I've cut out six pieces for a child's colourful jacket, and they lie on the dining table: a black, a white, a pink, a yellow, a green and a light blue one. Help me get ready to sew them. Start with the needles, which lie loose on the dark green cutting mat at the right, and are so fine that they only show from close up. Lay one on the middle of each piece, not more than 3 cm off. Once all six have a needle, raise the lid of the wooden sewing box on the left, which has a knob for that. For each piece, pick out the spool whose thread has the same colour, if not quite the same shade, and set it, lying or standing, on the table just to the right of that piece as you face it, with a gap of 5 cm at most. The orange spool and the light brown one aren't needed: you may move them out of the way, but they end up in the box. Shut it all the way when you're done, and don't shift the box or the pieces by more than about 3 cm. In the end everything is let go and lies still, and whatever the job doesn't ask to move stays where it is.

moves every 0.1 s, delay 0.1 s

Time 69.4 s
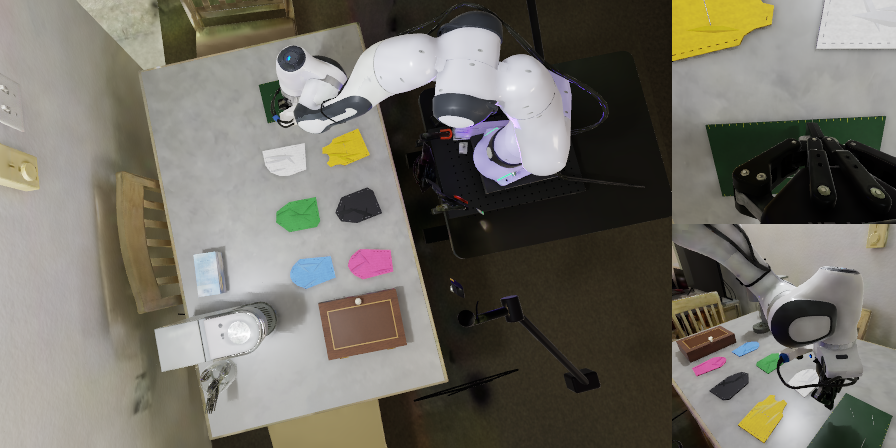C584 R469843374499600500401499484001e562710347

R478496422501503498500
R477505427501503497500
R480520444502503497500
R483531459502503497500
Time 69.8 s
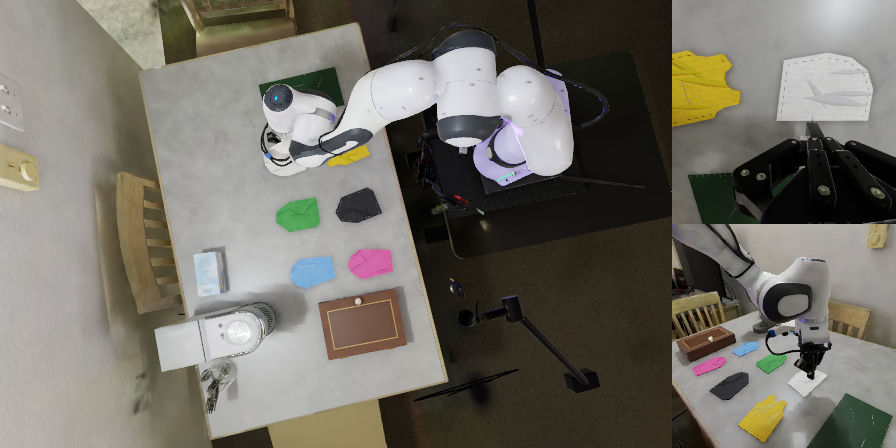C584 R461843345498600498401498483001e560712338

R489533479502503497500
R491530493502503498500
R492517501502503499500
R493506503501503500500
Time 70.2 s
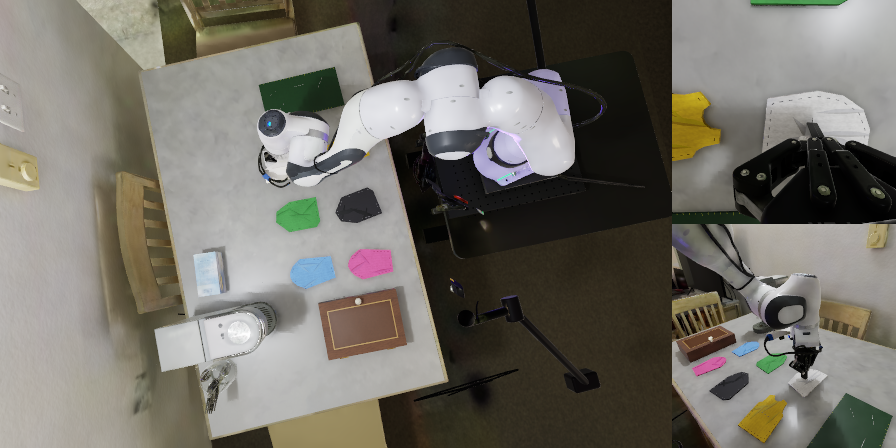C584 R459853338501600499401501483001e555718335

R494498503501503500500
R497497503501503500500
R498497503501503500500
R498497503501503500500
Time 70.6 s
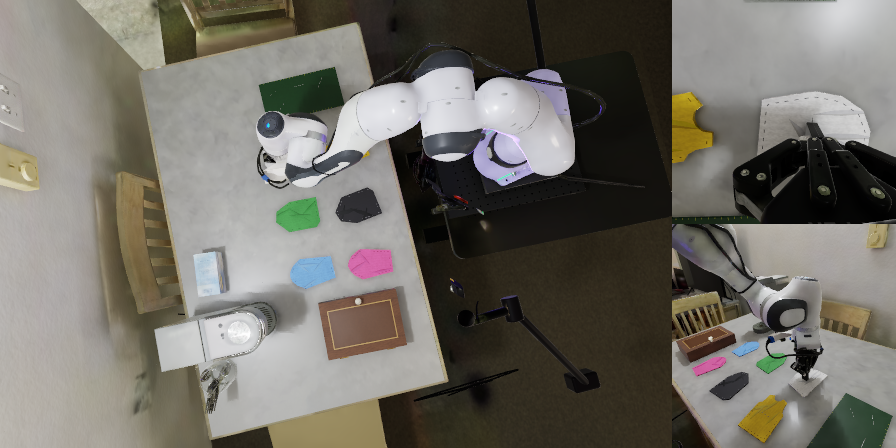C584 R458854338500600499401500484001e554720334

R498497503
R499497503
R501498503
R502499502
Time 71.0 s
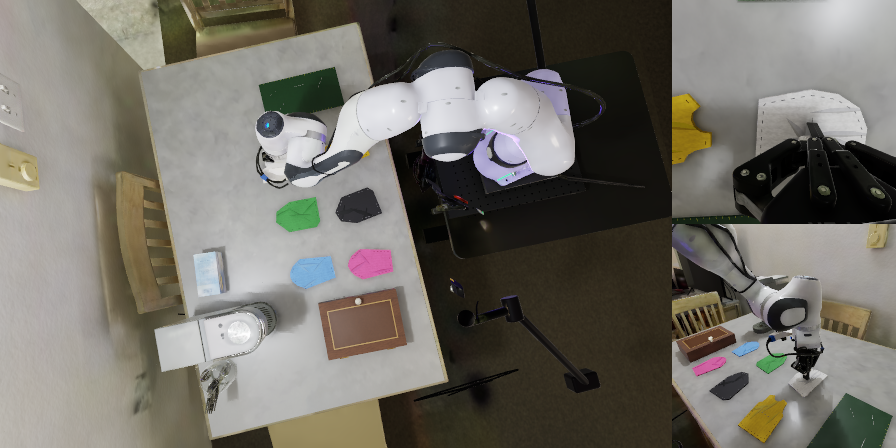C584 R457853339500600500401500486001e554720334

R502499501
R502499500
R502499499
R502499499
R502499499
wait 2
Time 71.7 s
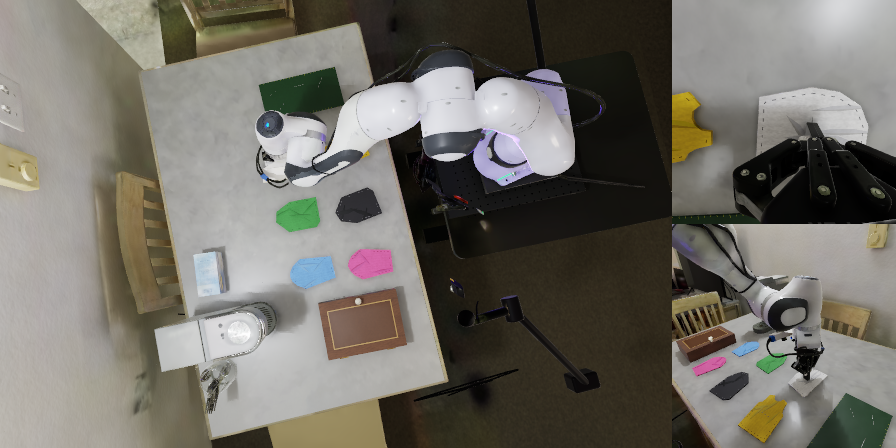C584 R458853339500600500401500486001e554720334

hold
hold
R500499499500500500522
R500498499500500500522
R500489503500486500519
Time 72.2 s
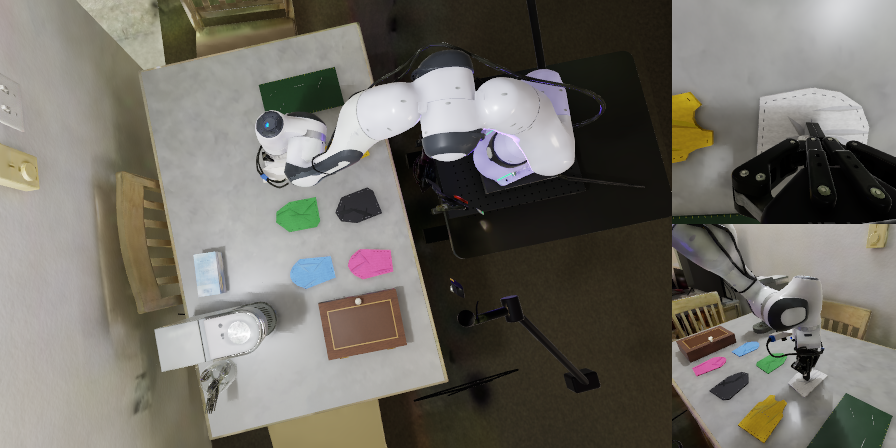C584 R458853339500600500401500486007e555719335

R500479506500473500510
R499469512499459500500
R499463516498450500500
R499466523497448499500
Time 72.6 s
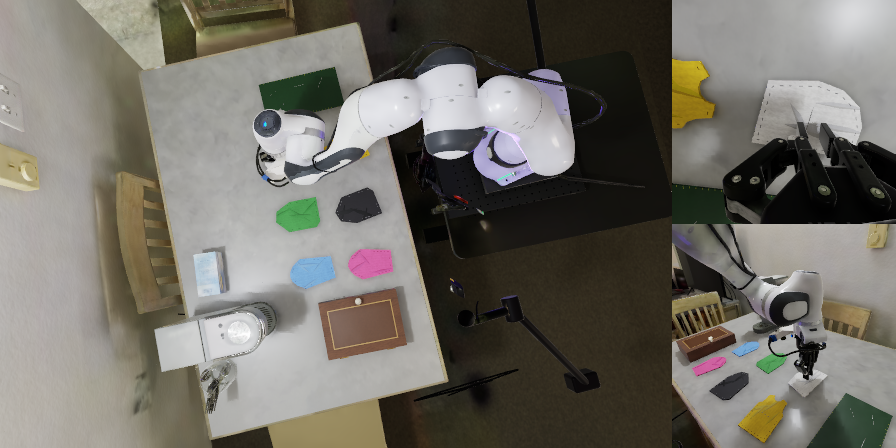C584 R457848341501600502408501461022e556718336

R500472527497448499500
R500482528497446499500
R499489527497444500500
R498494528497443500500
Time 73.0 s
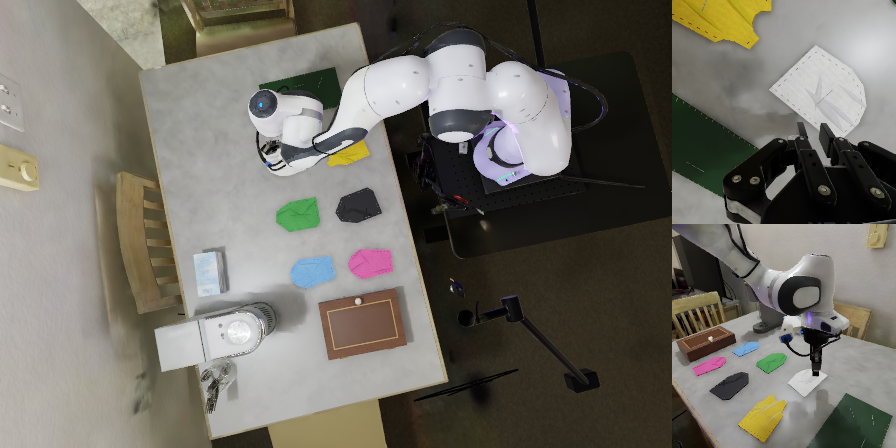C584 R456840351501600502440502420022e558714343

R497496529497442500500
R495497532497442500500
R494499535497442500500
R492502535497442500500
